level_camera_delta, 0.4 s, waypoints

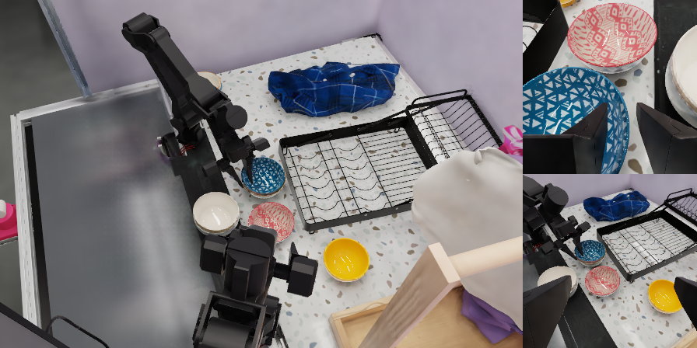R 11 708 335, 23 51 83, 97 -1 -26, 83. L -41 981 640, 39 68 -62, -88 7 -47, 23. Camera 1065, 0 83 56, 100 0 0

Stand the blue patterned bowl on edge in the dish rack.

R500500500500500500501 L500507501501500500477
